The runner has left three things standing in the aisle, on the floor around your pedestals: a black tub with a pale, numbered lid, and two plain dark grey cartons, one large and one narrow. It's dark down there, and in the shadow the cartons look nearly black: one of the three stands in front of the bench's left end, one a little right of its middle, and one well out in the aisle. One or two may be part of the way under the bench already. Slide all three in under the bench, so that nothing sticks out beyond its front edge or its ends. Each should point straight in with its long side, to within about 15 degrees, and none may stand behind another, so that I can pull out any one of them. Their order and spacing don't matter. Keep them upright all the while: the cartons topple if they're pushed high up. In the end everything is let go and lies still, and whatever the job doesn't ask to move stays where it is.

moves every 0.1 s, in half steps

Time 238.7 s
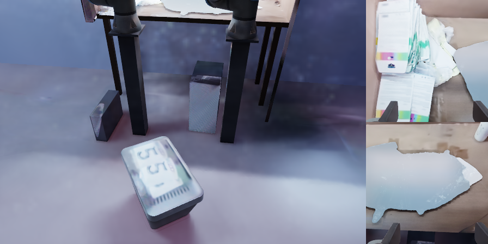C538 R564519660503588547599502490087 L423518707507588547599498489088

R498530494494496496500 L488508467497496492500
R495560490485492493500 L473516436495492486500
R493604486477490488500 L458536391492486477500
R493624488471488486500 L454548371490484473500
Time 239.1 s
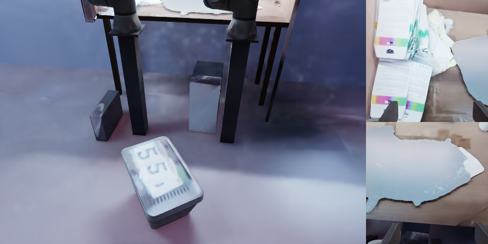C538 R563532658505592539600496495087 L418522693513589544599488495088

R487638489469490482500 L458568361488482469500
R485636491468490480500 L462580366486482471500
R477636492470492478500 L467600380482480473500
R475636490470490478500 L469610386478478476500
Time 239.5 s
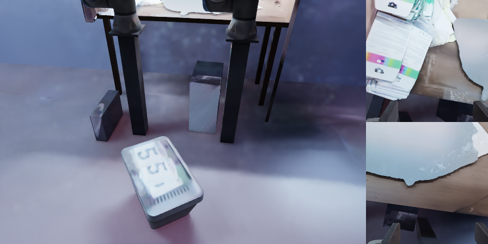C538 R560557656515597520599484503087 L411538669524589537595471509088

R469634486472490476500 L469624402474474476500
R466632480472490472500 L467632412472472476500
R462628475476490470500 L460638425470468474500
R460626469480488467500 L457638431468468472500
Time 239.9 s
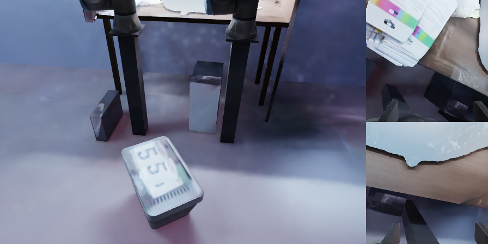C538 R554578653529595507595470512087 L406559655531591528588461528088

R455622461486486467492 L449638434468464470493
R453620457488482467492 L447636434470462468493
R452616449492480469488 L441632432472458468489
R452614445496478468495 L439628430472456468495
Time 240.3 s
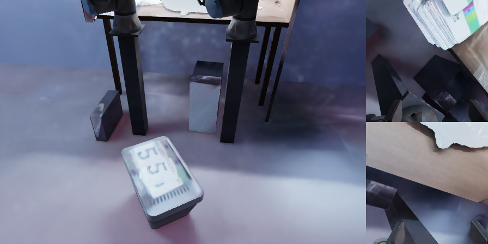C538 R545603644550586504583451526077 L394587641545587519566453559078

R453610437500476470491 L437626431472454470491
R453608433502474472495 L435624429474454470495
R458604425506472475491 L435624429476454472491
R460604423508470477495 L436624427478454474495
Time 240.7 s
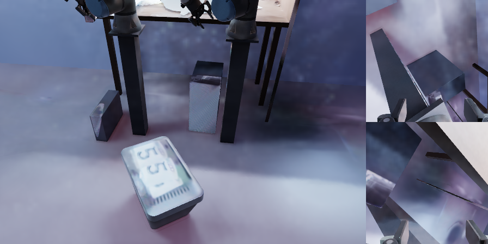C538 R537620633562578513570438537070 L384607630555582519540455580071

R470604418511468481491 L439628428478454478491
R474604418511466483495 L440630426478456478495
R482604415511466485491 L446634428478458480491
R486604415511464487495 L450634427481460481495
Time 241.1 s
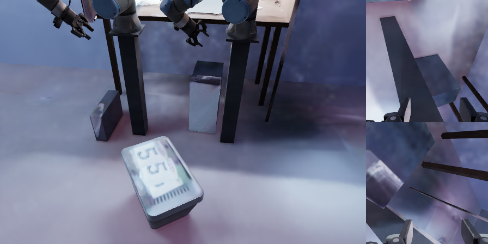C538 R532642616565568534551428546059 L372634615560576525506465593059

R492606418513464489490 L459638431483460483491
R498606420513462491494 L461640431483460485495
R504610423512462493490 L465644434483462485491
R508614425510462493495 L467646434483462487495
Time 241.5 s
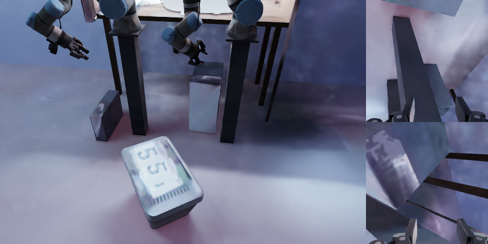C538 R532662601558561554535421551049 L365659603560573532479476595050

R513618433510462493491 L469648438485462487490
R515620437510462495495 L471648440485460489495
R516624445508460495491 L470650444485460489491
R516626449506462496495 L470650446485460491495
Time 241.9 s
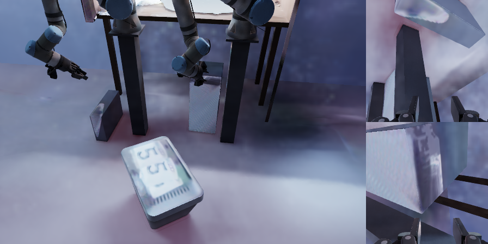C538 R535684590545556570519418553040 L359687592556573540455487588040

R513630459504462494494 L468650446487460491494
R511630463504464494500 L468650448487458491500
R508634473501466492500 L468652450489456491500
R506636477499470492500 L471652454487456491500
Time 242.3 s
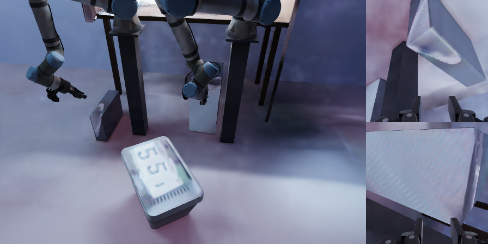C538 R536708583530553579504416555036 L353714583549573548432497574036

R501638488497474490500 L475654456489456493500
R497638492495478490500 L481656457489458493500
R492636505493482488500 L491658463491458493500
R489636511491486487500 L495660466491458491500
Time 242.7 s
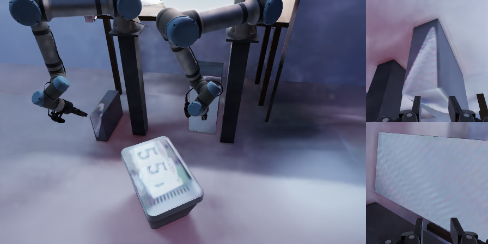C538 R536733583523554581491419557036 L350743576538574555415504553036

R484634527491494485500 L512660477491456489500
R481634536489500485500 L523660482491456489500
R481614542489504487500 L534638493493464490500
R483598541489506489500 L536622499495470492500
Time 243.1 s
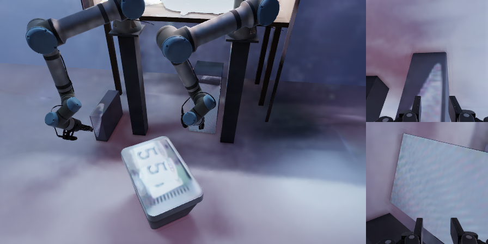C538 R532756589528557577483424563036 L353770573528575559405512530036

R490554527494504494500 L526568502498484494500
R497522512 L514530501498492496500
hold
hold
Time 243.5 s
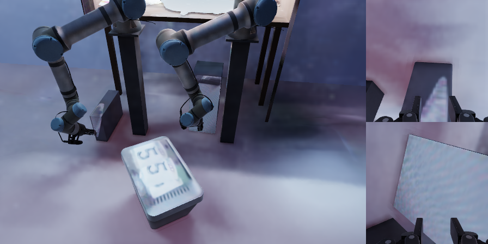C538 R532761591530559575483426565036 L356776573527575560404515524036

hold
hold
R493522517496504498500 L510524501500494500500
R486544531494510494500 L520548504498488498500
R490554549492512495500 L530558522498484496500
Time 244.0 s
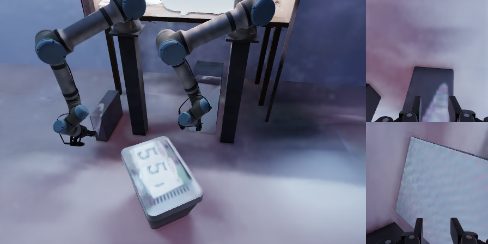C538 R530765595533560573484428567036 L358781573525576561403515520036

R496544554494510494500 L531548536498486496500
R506524556496504496500 L523528544500492498500
R508512552 L517514545
R510500547498502500500 L508502548500504498500
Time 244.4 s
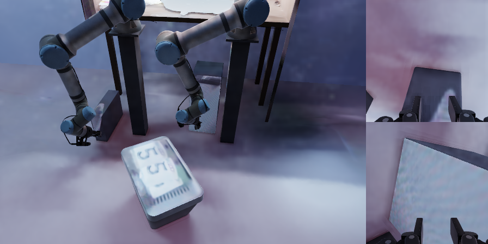C538 R530769604536561570485430569036 L361786581523576561403516515036

R510498547498504500500 L504502552
R512494549496506500500 L498502560500508500500
R514494551494504498500 L501502570502508500500
R520492553494504496500 L502502582502510500500
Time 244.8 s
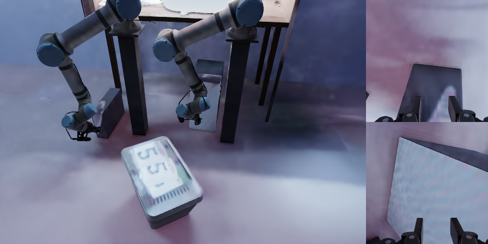C538 R531769613538564567487432572036 L360786591525576560403516520036

R522494551494502494500 L503502588502508498500
R526494550496502494500 L507502592500508498500
R528494550495500492500 L509500590500508498500
R530494550497498490500 L515500589500506500500
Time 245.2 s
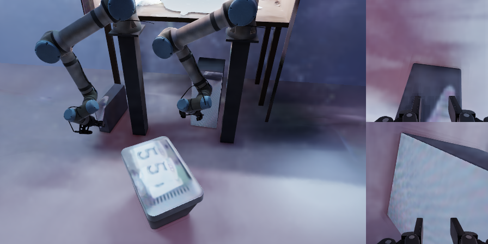C538 R535767622541564565485435574036 L360786607529576559405517525036

R532492548497496488500 L517502589500506500500
R530494548499496488500 L521502591
R530494548501496488500 L521502589500504498500
R528496548503496488500 L524500586
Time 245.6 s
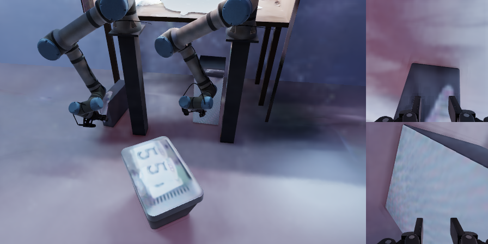C538 R539766630544562565479436574036 L362786622530576558405516527036

R526494548503496488500 L526502586502504498500
R524494550503496488500 L530502586
R522494553503496488500 L530502586
R522494553503496490500 L530500586
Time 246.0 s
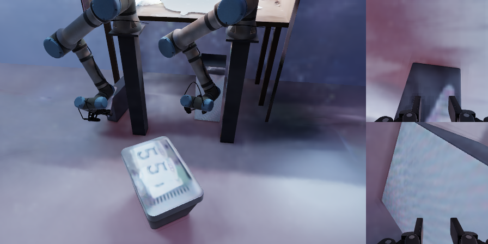C538 R544765640546557568472437572036 L367786639531575558406517529036

R522496551503498490500 L532500584500498500500
R522496551503498492500 L536502584
R520496551504498494500 L536502582500496500500
R518494553 L538502581
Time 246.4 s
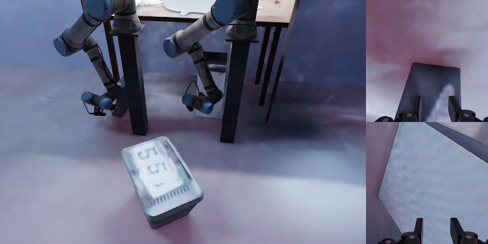C538 R547764648548554569468437571036 L371786653530576558405516528036

R516494553502500496500 L538500579500494498500
R516494551 L540502579
R516496547 L540502579500492500500
R510498529 L540502575500494500500
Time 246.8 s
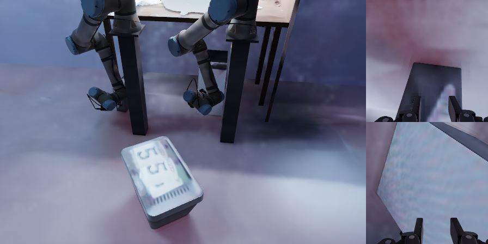C538 R549763658549552570467437570036 L378786668528575559405517525036

R505500512 L539502571500492500500
L534502558500494500500
L530502550500494500500
L516502525
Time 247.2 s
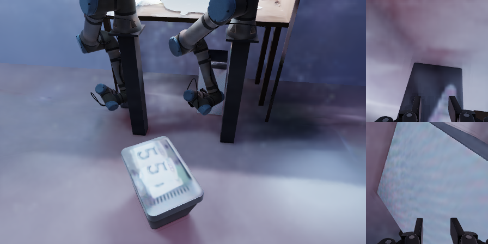C538 R550763659549552570467437570036 L384786680525576560403516520036

L507500510
hold
hold
hold
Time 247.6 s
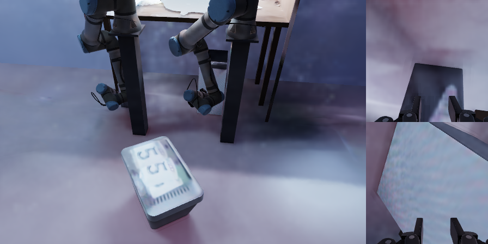C538 R550763659549552570467437570036 L385786681525575560403517520036

hold
R494504476 L495502484500502500540
R489506455498500502500 L488502471500504500540
R474504424494498502500 L478502451500504500540
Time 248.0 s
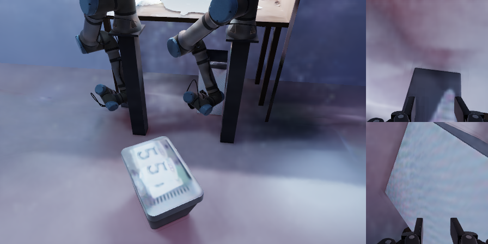C538 R549764653549553569467438571036 L383786678526575560404517521056

R463500412492496505500 L472500446500506500538
R447482382482492505500 L469500438498506498526
R440468364474488504500 L469498440500506498514
R439452350472492504500 L471498440
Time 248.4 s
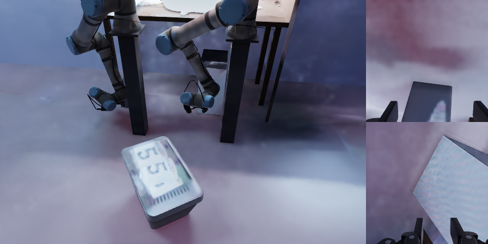C538 R541761631544563564465446577036 L378786667529576559405518524088

R447450348476496506500 L471500438500504500500
R456444345481504507500 L476500444
R460444343481506509500 L478500449500504500500
R466446342485512511506 L488498473
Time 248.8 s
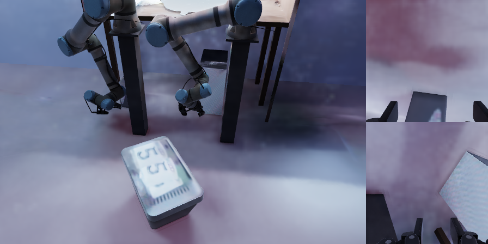C538 R533751603542573554469455584036 L374786657530576558405518526088

R468446342487516511506 L493498488
R472448342489520511511
R474448339489520513506
R478448337489522513511
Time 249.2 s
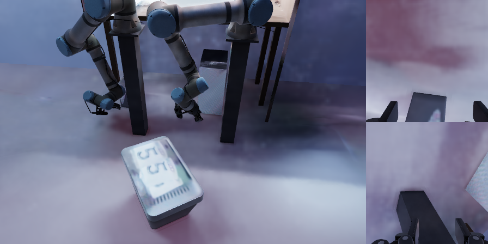C538 R529742574542579544482460590047 L374786656531575558405518527088

R478448337491522513506
R480448337493524513511
R482448337495524512506
R478448337495526514511
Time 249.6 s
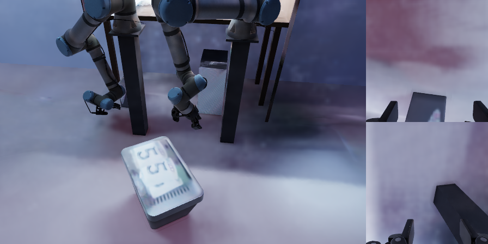C538 R526733544542584533499463593058 L374786656530575558405518527088

R476450335495528514506
R472456336497528516511
R470458336499528516506
R464464334499526518511
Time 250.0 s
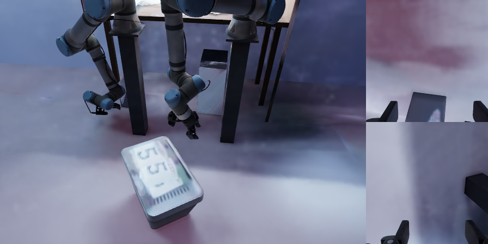C538 R521725514539589525519466592069 L374786656530575558405518527088

R462466334499528518506
R459472333501526520511
R460474335501526520506
R461480332501524520510
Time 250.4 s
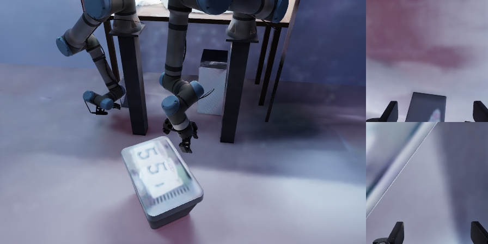C538 R514720484531593520538469587080 L374786656531575558405518527088

R463482332501524520506
R471486330502524522507
R479488331502524522500
R486494333502526524500
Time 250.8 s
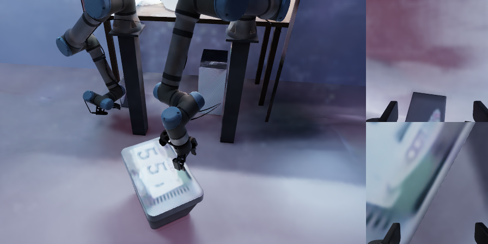C538 R508718453521596516556475579087 L374786656531575558405518527088

R490498332502526524500
R494512334500528528500
R496520334498530530500
R493548348495534534500
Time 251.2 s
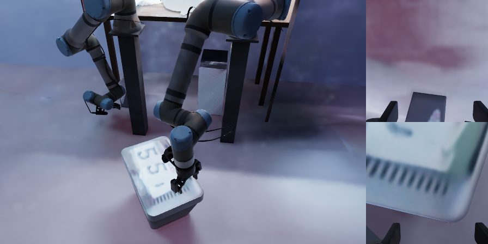C538 R507720422506599513573487567087 L374786656531575558405518527088

R492570360495536536500
R485592405493534535500
R481598439492530533500
R484564479496518520500
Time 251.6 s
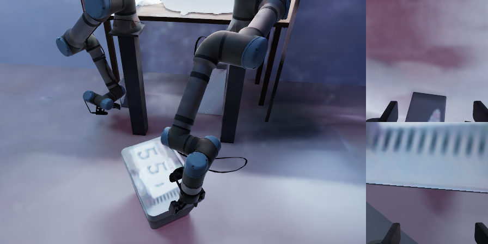C538 R503735405487599509586507551087 L374786656531575558405518527088

R495526490499506508500
hold
hold
hold
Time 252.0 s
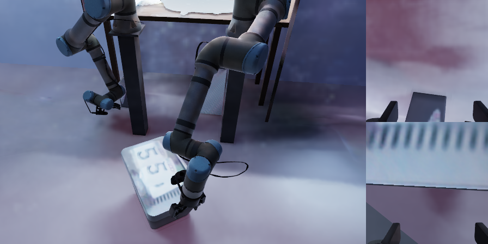C538 R503737405485598510586508550087 L374786656531575558405518527088

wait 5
R492524499498506506500
R484552499497512512500
R477566514495514516500
R478562532497512514500
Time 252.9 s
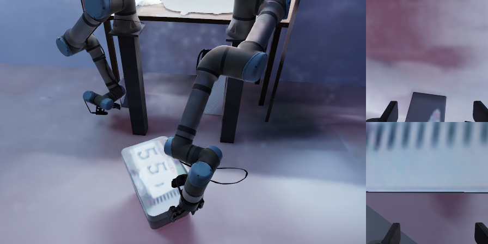C538 R500745405479597508588515544087 L374786656531575558405518527088

R479536544499506508500
R481520548
R475504536500504498500
R463498519498510500500
